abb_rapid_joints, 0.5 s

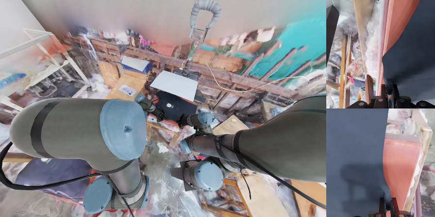R joints -70 -96 -157 10 98 132, 380 -218 21, 36 27 -89, -89 39 -24, 9. L joints -97 -112 -123 -44 49 -67, 420 -110 29, -15 -63 -76, 91 -39 14, 9. Camera 53 5 747, 55 -12 -83, -12 -99 7
T_ROB_R: MoveAbsJ [-70.5,-96.3,-156.7,10.2,98.0,132.1], vmax, fine, tool0;
T_ROB_R: g_MoveTo 9.3;
T_ROB_L: MoveAbsJ [-96.9,-111.7,-122.6,-43.5,48.8,-67.2], vmax, fine, tool0;
T_ROB_L: g_MoveTo 8.7;

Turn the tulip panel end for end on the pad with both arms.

T_ROB_R: MoveAbsJ [-80.4,-98.8,-154.6,9.7,105.0,113.3], vmax, fine, tool0;
T_ROB_R: g_MoveTo 0.2;
T_ROB_L: MoveAbsJ [-100.4,-111.6,-128.0,-26.9,48.2,-85.2], vmax, fine, tool0;
T_ROB_L: g_MoveTo 0.0;
